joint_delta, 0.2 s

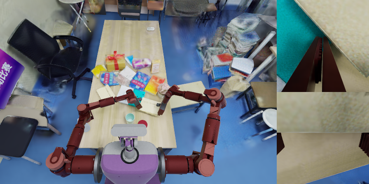R joints 33 72 -42 -80 117 54 -21, 507 -258 61, 3 8 -100, 93 -37 0, 92. L joints -7 94 0 -66 -77 70 -8, 567 -52 65, 15 -26 -95, -89 -45 -2, 0. Camera -108 -29 1334, 54 -2 -84, 0 -100 2

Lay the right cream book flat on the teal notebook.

R475544526570516523485500 L500481490521486497538500
